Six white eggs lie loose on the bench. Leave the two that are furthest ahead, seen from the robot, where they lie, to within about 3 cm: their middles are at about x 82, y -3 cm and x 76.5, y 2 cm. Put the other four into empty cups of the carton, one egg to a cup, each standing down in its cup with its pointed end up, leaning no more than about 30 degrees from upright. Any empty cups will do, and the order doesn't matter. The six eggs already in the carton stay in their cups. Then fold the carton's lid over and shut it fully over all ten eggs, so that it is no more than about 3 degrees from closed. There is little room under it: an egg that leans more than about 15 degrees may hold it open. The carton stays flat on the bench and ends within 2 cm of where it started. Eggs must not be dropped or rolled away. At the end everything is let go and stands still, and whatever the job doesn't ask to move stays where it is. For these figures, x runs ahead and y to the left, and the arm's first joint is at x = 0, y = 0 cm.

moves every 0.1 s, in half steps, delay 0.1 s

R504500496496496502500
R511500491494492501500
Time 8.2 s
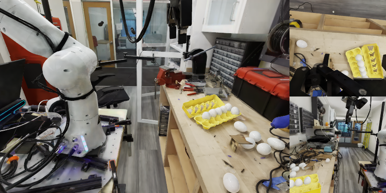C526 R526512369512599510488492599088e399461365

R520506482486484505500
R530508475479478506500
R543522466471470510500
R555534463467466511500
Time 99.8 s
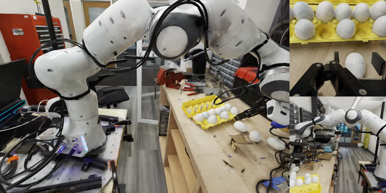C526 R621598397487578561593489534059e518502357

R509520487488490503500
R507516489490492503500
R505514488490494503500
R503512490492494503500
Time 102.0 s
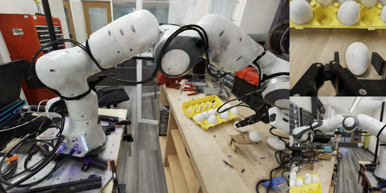C526 R624608395483581556592492539059e521514360

R512516501
R510514499
R510516499
R510518499
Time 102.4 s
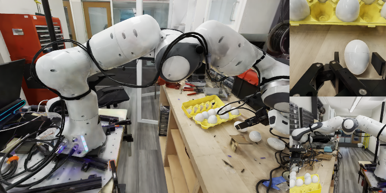C526 R625611396483581556591491539059e522517360

R510516499
R508510499
R506504499
R506500499
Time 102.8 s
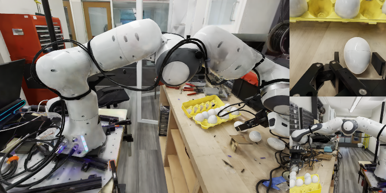C526 R625613396483581556591491540059e523520360

R504498498
hold
hold
hold
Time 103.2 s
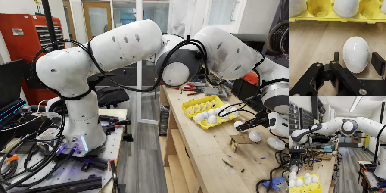C526 R626613395483581556591491540059e523521361

hold
hold
hold
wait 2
R500500500500500500471
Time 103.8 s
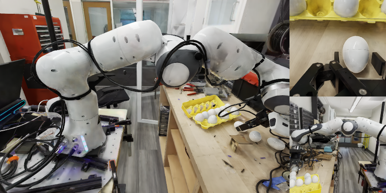C526 R626613395484581556591491540059e523521361

R500500500500500500471
R500500500500500500475
R500500500500500500485
R500500500500500500487
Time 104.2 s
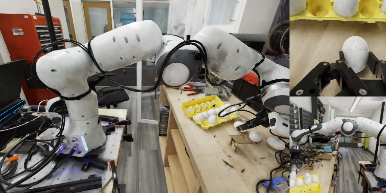C526 R626613395484581556591491540043e523521361

R500500500500500500487
R500500500500500500487
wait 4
R500484500
R498468500502500498490
R492436501505498492490
R484406503507496487490
R458376502514492477490
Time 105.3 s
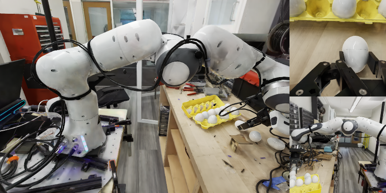C526 R627610395485581556591490540043e522518360

R431358504519490468490
R393370503524488460490
R389414502517490471490
R341454508516488477490
